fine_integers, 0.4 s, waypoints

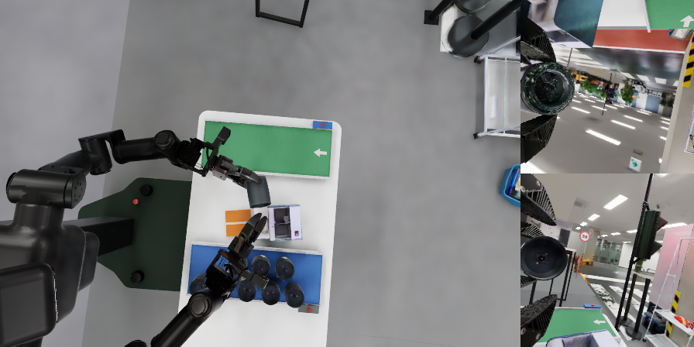R 557 222 287, 46 89 -3, 18 -13 -97, 94. L 536 294 271, 94 -33 -4, 12 21 97, 69. Camera 542 259 1283, -2 8 -100, 99 11 -1
55714,22167,28694,-16192,2113,-5452,9400,53584,29354,27068,12323,11197,7578,6901

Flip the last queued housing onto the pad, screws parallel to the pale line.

55322,23504,28690,-15262,996,-6260,9398,53661,28965,26963,12742,12136,6482,2846
